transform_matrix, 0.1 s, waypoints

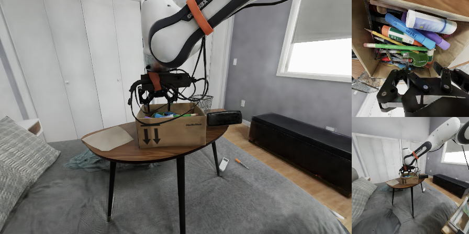R 658 312 103, 34 -12 -93, 30 95 -1, 73. Camera 121 552 261, 82 -48 -31, -52 -86 -3
matrix: -0.890 0.299 0.344 0.658 0.276 0.954 -0.115 0.312 -0.363 -0.008 -0.932 0.103; gripper: 0.073

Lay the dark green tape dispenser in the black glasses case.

matrix: -0.895 0.295 0.335 0.665 0.282 0.955 -0.087 0.315 -0.345 0.017 -0.938 0.086
